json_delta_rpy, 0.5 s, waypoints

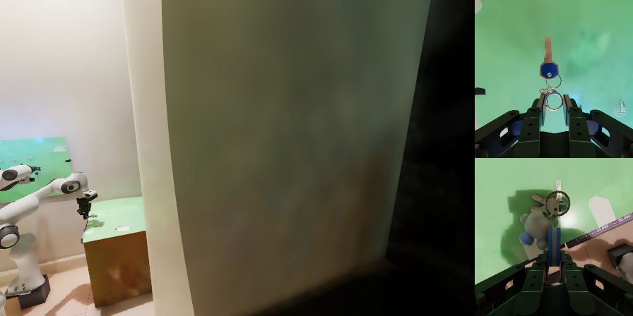R 434 105 677, 1 -4 -100, -40 -92 3, 13. L 108 390 1003, 4 99 -14, -100 4 1, 22. Camera 803 -1714 1476, 41 88 -24, 91 -42 0

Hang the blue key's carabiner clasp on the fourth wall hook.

{"right": {"position": {"x": 6.1, "y": 54.2, "z": -13.3}, "rotation": {"roll": -3.7, "pitch": -2.3, "yaw": 2.3}, "grip": 0.00}, "left": {"position": {"x": -43.3, "y": 37.9, "z": 36.9}, "rotation": {"roll": 6.7, "pitch": -0.5, "yaw": 1.9}, "grip": 0.00}}
